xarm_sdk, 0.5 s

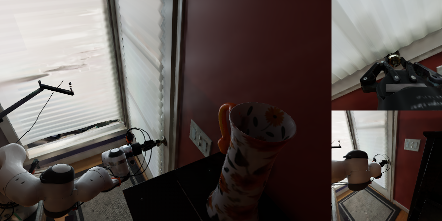R 764 198 153, 99 15 1, 6 -47 88, 50. Camera 551 -798 1178, 20 77 -60, 97 -25 1
arm.set_servo_cartesian([763.6, 198.4, 153.0, 89.2, -28.2, 98.8])
arm.set_gripper_position(482)

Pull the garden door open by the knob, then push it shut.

arm.set_servo_cartesian([685.5, 189.5, 150.9, 90.3, -15.0, 95.5])
arm.set_gripper_position(91)
